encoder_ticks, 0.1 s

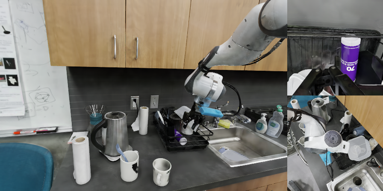R joints 16 12 -36 -132 41 145 -34, 529 -160 163, 22 18 -96, 29 93 24, 59. Camera 65 506 549, 79 -55 -25, -56 -82 4
2234,2190,1637,544,2510,3701,1663,59

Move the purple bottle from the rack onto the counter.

2218,2210,1648,569,2531,3682,1644,60
